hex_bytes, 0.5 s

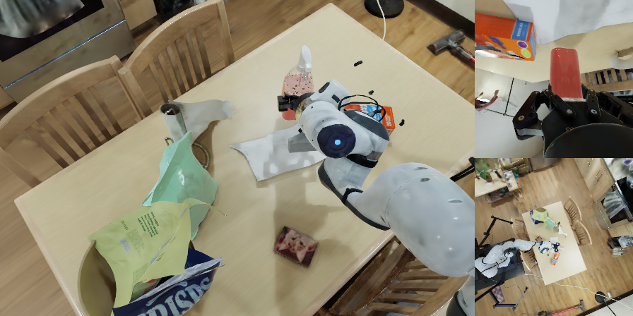R 167 774 592, -7 62 78, -100 1 -9, 68. Camera 918, 0 89 45, 100 0 0

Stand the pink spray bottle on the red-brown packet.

9EF8A15A746E81651DAFB
